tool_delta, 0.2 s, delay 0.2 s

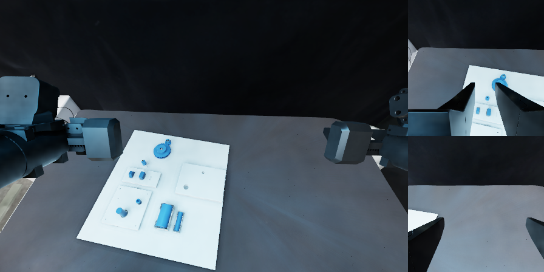R 288 256 198, -1 62 79, 100 3 0, 86. L -217 255 200, -2 62 78, 100 2 2, 21. Camera 557, 2 81 59, 100 -2 0

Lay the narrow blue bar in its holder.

done
